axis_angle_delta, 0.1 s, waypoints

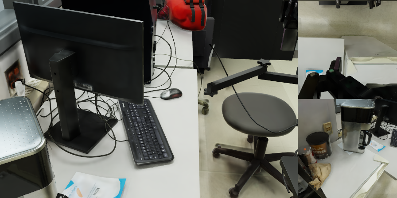R 343 -30 497, -5 11 -99, -2 99 12, 87. Camera 540 460 711, 8 -85 -53, -100 -9 0

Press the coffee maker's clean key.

position: 7.3 -3.4 -2.0; rotation: -0.77 -0.50 0.41 10.1
